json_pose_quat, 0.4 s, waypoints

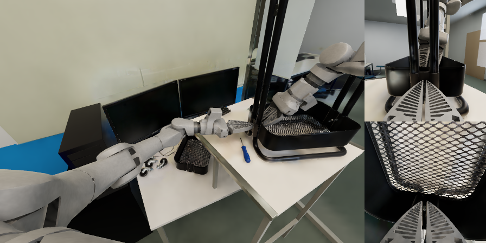R 649 -172 108, 7 51 -86, -96 -21 -20, 8. L 641 -127 105, 22 -97 -7, -98 -22 -1, 3. Base. Head 13 36. Camera 45 35 548, 79 22 -58, 20 -98 -9
{"right": {"position": [0.649, -0.172, 0.108], "rotation": [0.233, -0.767, 0.583, 0.134], "gripper": 0.008}, "left": {"position": [0.641, -0.127, 0.105], "rotation": [0.424, 0.571, -0.459, 0.533], "gripper": 0.003}, "base": [0.000, 0.000, 0.000], "head": [0.222, 0.633]}

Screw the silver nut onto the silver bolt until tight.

{"right": {"position": [0.649, -0.174, 0.109], "rotation": [0.232, -0.767, 0.583, 0.132], "gripper": 0.001}, "left": {"rotation": [0.425, 0.571, -0.459, 0.533]}, "head": [0.224, 0.634]}
